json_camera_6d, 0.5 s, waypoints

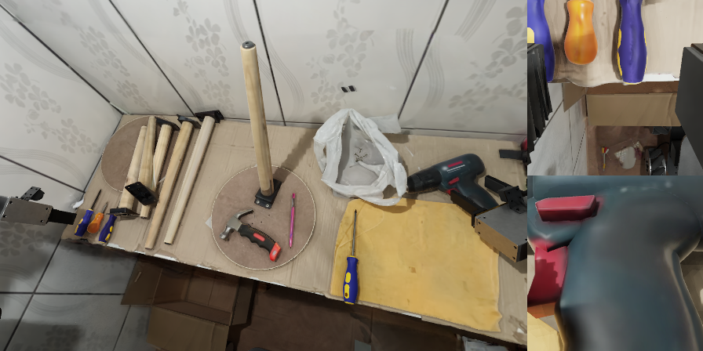R 468 33 579, -15 -44 88, 92 -39 -4, 70. L -511 103 654, 23 30 93, 95 12 -27, 50. Camera 681, -21 -39 -90
{"right": {"position": [0.468, 0.033, 0.579], "rotation": [-0.366, -0.805, -0.467, 0.919, -0.393, -0.042], "gripper": 0.070}, "left": {"position": [-0.511, 0.103, 0.654], "rotation": [0.191, -0.947, 0.260, 0.954, 0.117, -0.275], "gripper": 0.050}}

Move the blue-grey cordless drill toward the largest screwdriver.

{"right": {"position": [0.472, 0.042, 0.600], "rotation": [-0.365, -0.806, -0.465, 0.919, -0.393, -0.042], "gripper": 0.071}, "left": {"position": [-0.511, 0.103, 0.654], "rotation": [0.191, -0.947, 0.260, 0.954, 0.117, -0.275], "gripper": 0.050}}
